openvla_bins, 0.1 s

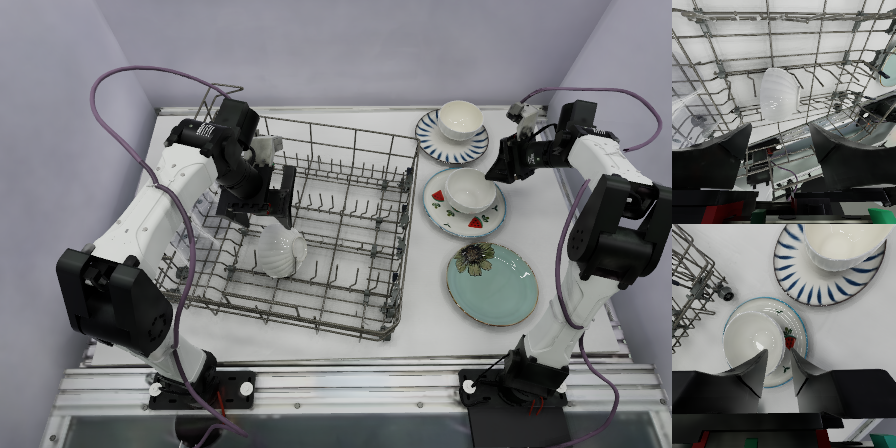R 376 -126 945, -56 -10 82, 78 -39 49, 36. L -136 -7 778, 29 32 90, 95 4 -31, 88. Camera 856, 0 -50 -87

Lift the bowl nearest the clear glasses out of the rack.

128 128 127 128 128 128 102 128 128 128 128 128 128 255
